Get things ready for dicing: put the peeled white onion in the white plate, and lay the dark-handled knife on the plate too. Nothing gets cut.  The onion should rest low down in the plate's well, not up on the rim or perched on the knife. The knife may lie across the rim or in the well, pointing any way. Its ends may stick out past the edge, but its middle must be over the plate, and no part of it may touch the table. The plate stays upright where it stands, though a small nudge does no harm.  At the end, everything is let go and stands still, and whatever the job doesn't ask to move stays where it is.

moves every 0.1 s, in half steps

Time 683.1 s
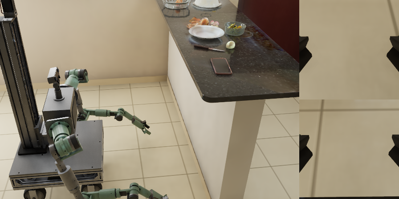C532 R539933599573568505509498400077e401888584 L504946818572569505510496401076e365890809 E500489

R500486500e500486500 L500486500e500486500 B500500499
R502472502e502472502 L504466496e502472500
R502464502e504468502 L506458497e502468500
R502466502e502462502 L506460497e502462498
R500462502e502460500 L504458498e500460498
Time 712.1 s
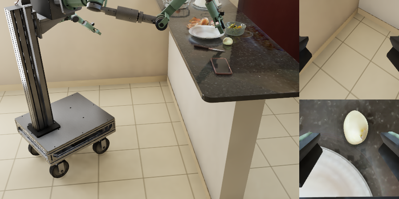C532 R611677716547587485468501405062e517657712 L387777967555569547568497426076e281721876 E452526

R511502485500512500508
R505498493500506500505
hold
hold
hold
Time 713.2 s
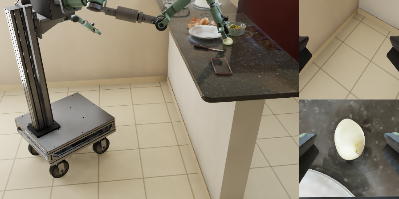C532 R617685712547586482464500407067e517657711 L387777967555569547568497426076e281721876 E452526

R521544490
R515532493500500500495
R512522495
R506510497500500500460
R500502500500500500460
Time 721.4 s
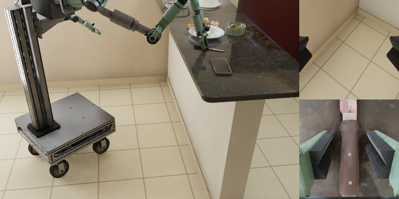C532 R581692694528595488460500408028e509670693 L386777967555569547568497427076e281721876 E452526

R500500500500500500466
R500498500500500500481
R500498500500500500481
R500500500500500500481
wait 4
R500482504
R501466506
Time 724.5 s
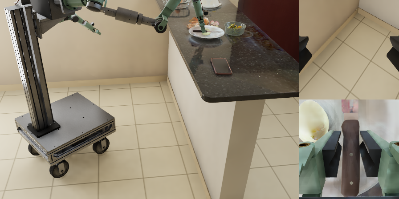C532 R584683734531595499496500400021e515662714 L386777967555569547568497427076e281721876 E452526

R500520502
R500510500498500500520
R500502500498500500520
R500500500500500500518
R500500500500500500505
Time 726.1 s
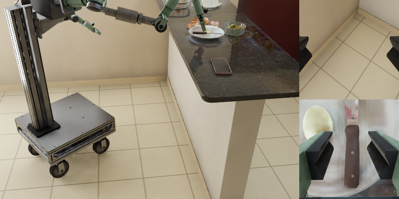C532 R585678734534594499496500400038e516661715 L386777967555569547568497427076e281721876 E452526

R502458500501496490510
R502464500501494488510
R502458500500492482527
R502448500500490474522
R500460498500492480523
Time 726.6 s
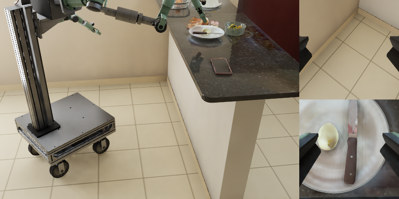C532 R585666734549587502503501400066e516661713 L386777967555569547568497427076e281721876 E452526

R500474498499494488511
R500486500499496494507
hold
hold
hold
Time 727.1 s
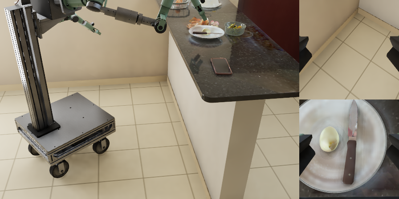C532 R585664734552585503505501400073e516661711 L386777967555569547568497427076e281721876 E452526

hold
hold
hold
hold
hold
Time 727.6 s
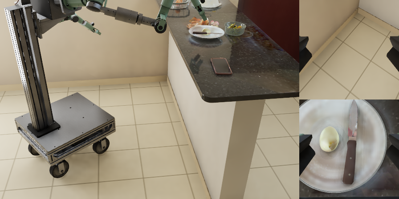C532 R585664734552585503505501400073e516661711 L386777967555569547568497427076e281721876 E452526

hold
hold
hold
hold
hold
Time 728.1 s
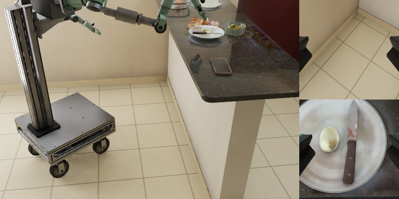C532 R585664734552585503505501400073e516661711 L386777967555569547568497427076e281721876 E452526

done
